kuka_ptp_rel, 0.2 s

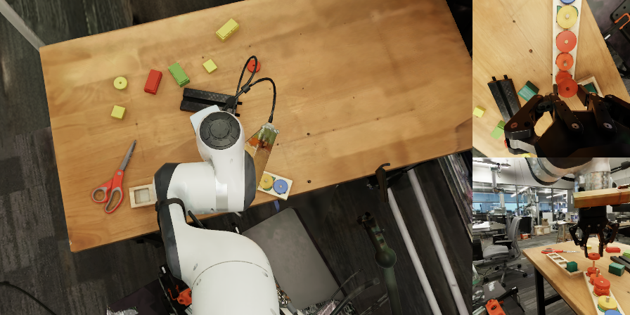R joints -22 -23 4 -160 4 142 -66, 371 -124 89, 9 -3 -100, -69 72 -9, 35. Camera 119 -40 1118, 23 -11 -97, -44 -90 0

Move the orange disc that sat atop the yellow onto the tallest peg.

PTP_REL {A1 -0.06, A2 0.41, A3 0.00, A4 -0.45, A5 0.01, A6 1.00, A7 -0.07}
GRIP(0.0)
